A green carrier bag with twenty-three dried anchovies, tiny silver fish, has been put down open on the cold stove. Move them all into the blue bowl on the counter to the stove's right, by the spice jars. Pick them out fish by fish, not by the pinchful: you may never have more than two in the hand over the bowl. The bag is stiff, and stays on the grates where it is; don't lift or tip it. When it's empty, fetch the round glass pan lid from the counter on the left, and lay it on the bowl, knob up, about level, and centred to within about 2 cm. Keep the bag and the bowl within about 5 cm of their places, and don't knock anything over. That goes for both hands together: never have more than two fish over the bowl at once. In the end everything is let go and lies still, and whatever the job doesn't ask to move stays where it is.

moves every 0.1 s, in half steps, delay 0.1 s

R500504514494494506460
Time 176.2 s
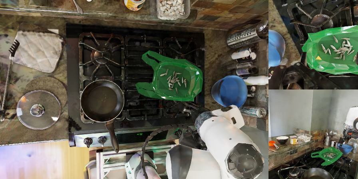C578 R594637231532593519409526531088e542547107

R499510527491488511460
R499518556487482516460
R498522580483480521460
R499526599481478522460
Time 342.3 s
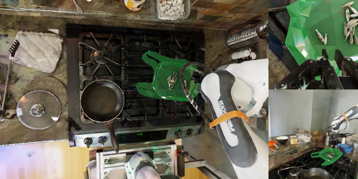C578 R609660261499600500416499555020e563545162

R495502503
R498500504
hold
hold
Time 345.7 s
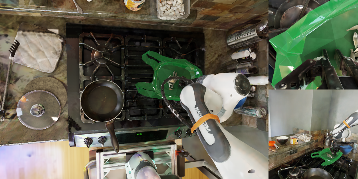C578 R603678253500600500418500557020e563545163

R513500520
R513500520
R515500519
R515500519
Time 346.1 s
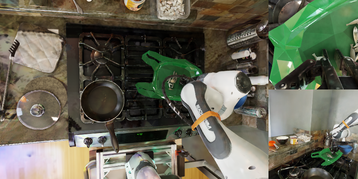C578 R604678255500600501418500557020e564546165

R517498518
R513500513
R512500507
R508500502
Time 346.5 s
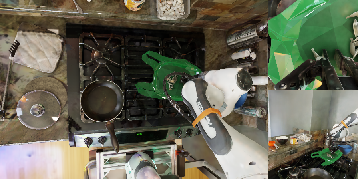C578 R605678258500600501418500557020e565547166

R509498499
R508498497
R505498497
R505500497
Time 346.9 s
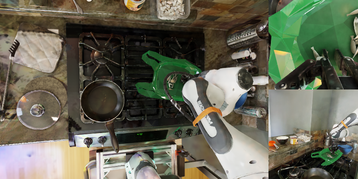C578 R605678258500600501418500557020e565547167

R502498496
R501498497
hold
hold
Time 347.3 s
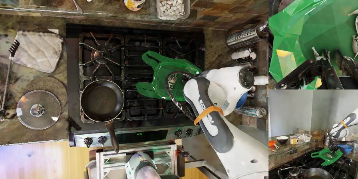C578 R606678258500600500418500557020e565547167

hold
hold
R498500501500500500480
R498500501500500500480
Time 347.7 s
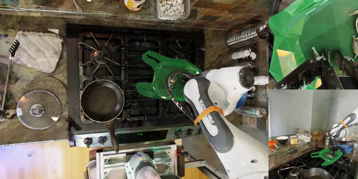C578 R606678258500600500418500557018e565547167

R498500501500500500483
R498500501500500500493
R498500501500500500495
hold
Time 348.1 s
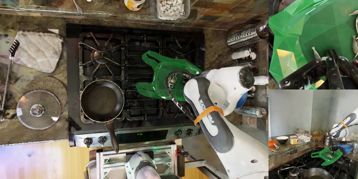C578 R606678258500600500418500557004e565547167

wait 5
R498490501
R498482501
R500458500
R499436498
R504410495
R506390491
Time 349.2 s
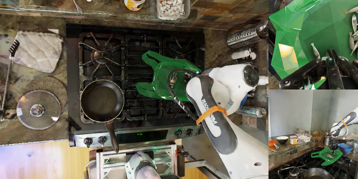C578 R606673259499600499418500557004e565546166

R517388489
R526394485
R525428483
R519462485
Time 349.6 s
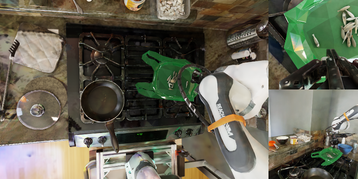C578 R608658259499600500418500557004e562544160

R511488488
R506500491
R504500492
R504500492
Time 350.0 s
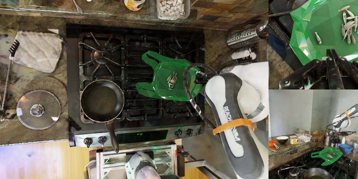C578 R609655258499600500418499557004e562543158

R504500492
R504500492
R503500493
R501500494
R499500496
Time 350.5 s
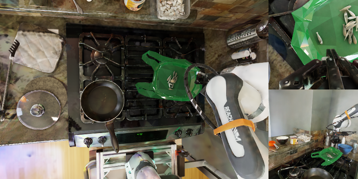C578 R610655258499600500418500557004e562543158

hold
hold
hold
hold
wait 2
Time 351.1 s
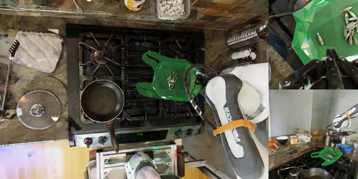C578 R610655257500600499418500557004e562543157

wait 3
R514500500
R528498496500496500496
R557494491
R580492487500492500496
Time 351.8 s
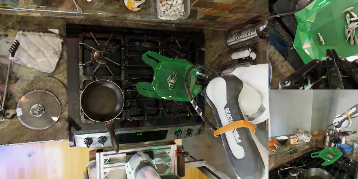C578 R611654256500600499417500556004e562543157

R596490486500492500496
R602492487500490500496
R603496491498490501496
R602502494497490502496
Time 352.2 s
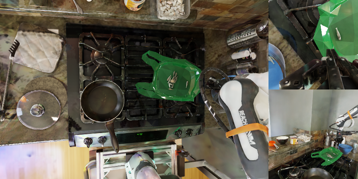C578 R624652252501600501415500553004e564543156

R600504495497490502496
R602506497498490504496
R602506497498492504496
R602506497496492505496
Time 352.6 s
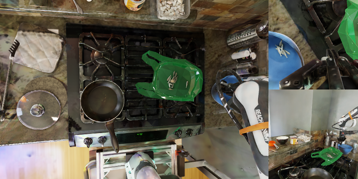C578 R638652248502600501413501549004e568545159

R601504500497492507496
R602504501499492506496
R602508504499492506496
R600512503500492507496
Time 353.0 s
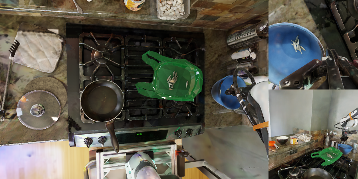C578 R653652245503600499411503546004e573547162

R599522504500490507496
R597530505502490506496
R591546506502492506496
R585560508502492506496
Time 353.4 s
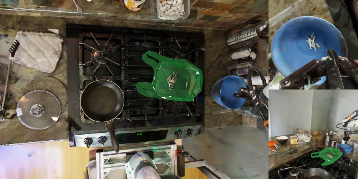C578 R666653241503600499409503542004e579551167

R571578513502492506496
R562590517503494505496
R548600521505496504496
R537602523505498504496
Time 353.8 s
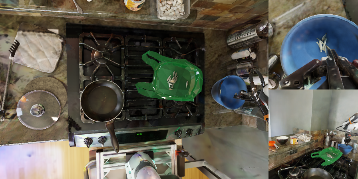C578 R675663239501600497408502539004e585555171

R527578525
R519568525506500501496
R518558527506500501496
R514554524507500503496
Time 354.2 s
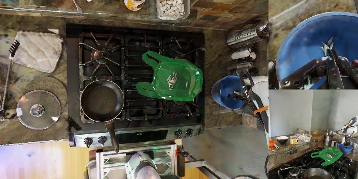C578 R677674239500600496408502538004e589560175

R511550524507500503496
R511540524508500502496
R513536523508500502496
R512532521507500503496
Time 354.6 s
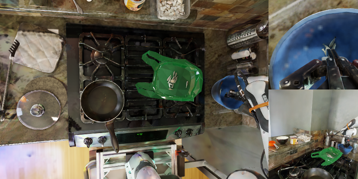C578 R678680240501600496407502538004e591562177

R509532518507502503496
R509534521507502503496
R509534521508502502496
R509534521507500503496
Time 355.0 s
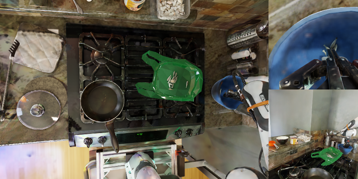C578 R678682240500600496407502538004e592563178

R508530519507500503496
R508524519507500503496
R509518518508502502496
R509514518508502502516
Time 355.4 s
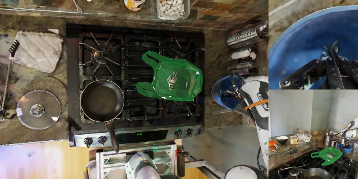C578 R678685240500600496407502538004e592564178

R509514518507502503516
R507512514506500501515
R508510512503500501506
R506506508
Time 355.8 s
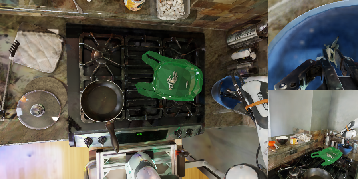C578 R678686241500600499408500538020e593565179

R503502505
R502498503
hold
hold
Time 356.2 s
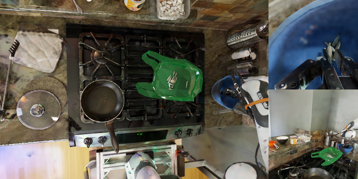C578 R679687242500600500408500538020e594566179

hold
R496500498
R496500498
R496500498
R496500498
R496500498
R496500498
R496500498
R496500498
R498500497
R498500497
R498500497
R498500497
hold
R499484498
R499468498
R499428498
R500388500
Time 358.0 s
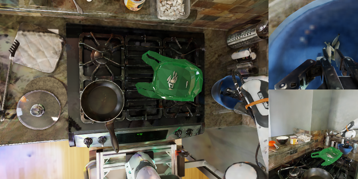C578 R679686242499600500408499538020e594565179

R494360502
R487348502
R473366503498498497500
R461388507497496495500
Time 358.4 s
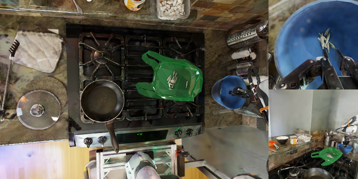C578 R677668244498600501407497537020e590560175

R444418513495496496500
R430438518495496496500
R418460521495496496500
R411472518495496496500
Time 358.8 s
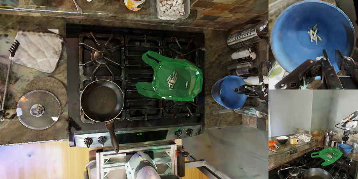C578 R670655248498600501406497534020e584555171

R407484516495498496500
R407490516497498495500
R407492516497498495500
R409494518498496494500
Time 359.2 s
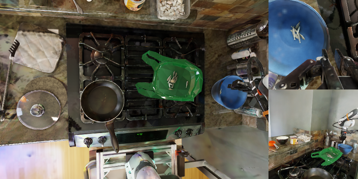C578 R656653253497600500405497531020e578552169

R410494520500496493500
R414496522500496493500
R415496523501498490500
R417496524501498490500
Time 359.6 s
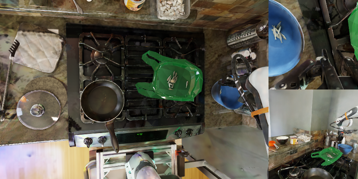C578 R641653257496600499404496528020e574549168

R416498525502498492500
R416498525502496492500
R419496526502496492500
R419496526502496492500
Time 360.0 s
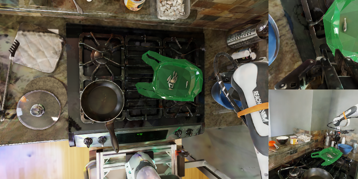C578 R627653262496600498403496525020e570548167

R420496527503498491500
R420498527503498491500
R420502527503496491500
R421506529503496491500
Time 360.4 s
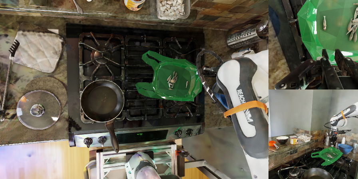C578 R613653267496600498402496522020e566547166

R427512527503498491500
R435514525503498491500
R450514519503498493500
R462516516503500493500
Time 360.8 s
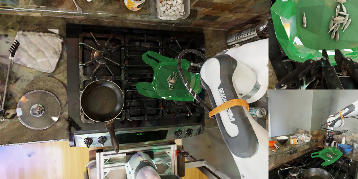C578 R600655271497600498402497519020e564547167

R474516515504500492500
R481518515504500492500
R484518516503500493500
R488516515503502493500
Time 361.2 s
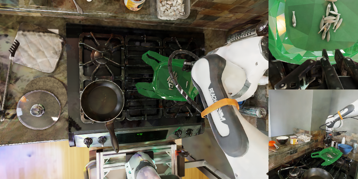C578 R595657273497600498402497517020e563547167

R491516516503502493500
R491514516504502492500
R493516514504502492500
R493516514503500493500
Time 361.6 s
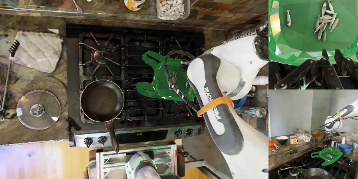C578 R592659274497600498402497517020e563547168

R498512511503502493500
R502508511503502493500
R505506511503502493500
R507504510504502492500
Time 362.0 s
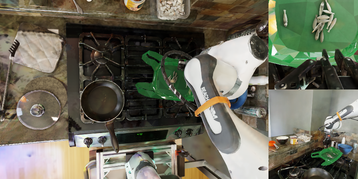C578 R591660274496600498401497517020e562547169

R507504510504502492500
R507504510503502493500
R503504508501502494500
R503504505
R502502503
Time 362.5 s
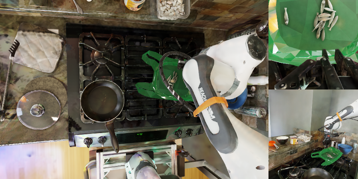C578 R591660275499600499402499517020e562547169

hold
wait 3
R503512501
R505526504
R503550505
